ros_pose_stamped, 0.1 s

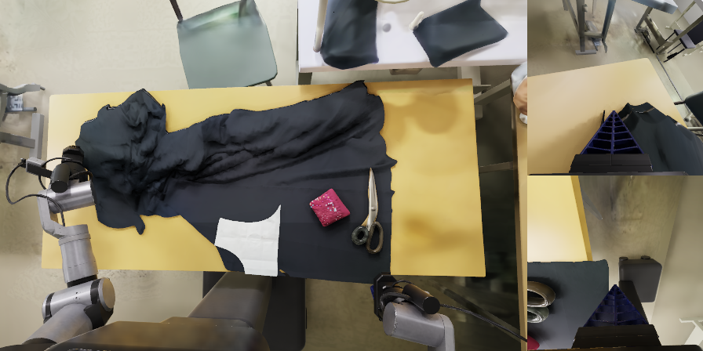R 34 -433 5, 0 1 -100, -100 0 0, 0. L 437 505 25, 52 51 -68, 85 -37 38, 0. Camera 299 -198 986, 7 9 -99, 1 -100 -9
right_pose: {position: {x: 0.0340, y: -0.4334, z: 0.0049}, orientation: {x: -0.707, y: 0.707, z: 0.003, w: 0.003}}
right_gripper: {position: 0.0000}
left_pose: {position: {x: 0.4369, y: 0.5052, z: 0.0253}, orientation: {x: -0.726, y: -0.560, z: -0.397, w: 0.046}}
left_gripper: {position: 0.0000}

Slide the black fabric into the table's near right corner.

right_pose: {position: {x: 0.0381, y: -0.4570, z: 0.0050}, orientation: {x: -0.708, y: 0.706, z: 0.000, w: 0.001}}
left_pose: {position: {x: 0.4270, y: 0.4717, z: 0.0187}, orientation: {x: -0.730, y: -0.561, z: -0.389, w: 0.045}}
